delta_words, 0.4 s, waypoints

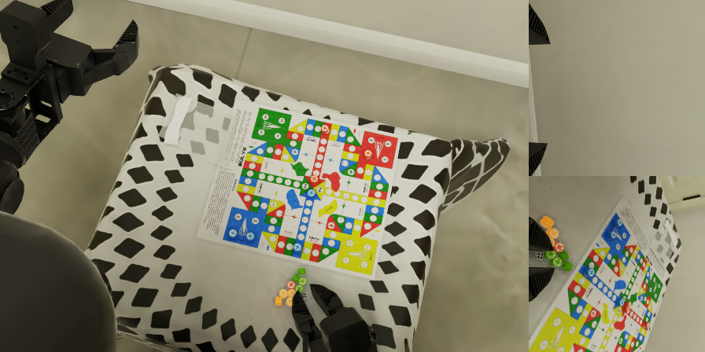R 64 951 180, -33 58 75, 91 -1 41, 17. L -219 784 554, 37 27 89, 92 0 -39, 94. Camera 967, 0 93 36, 100 0 0

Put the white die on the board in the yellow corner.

R left 2 up 1 away 1 tipaway 0 close 17
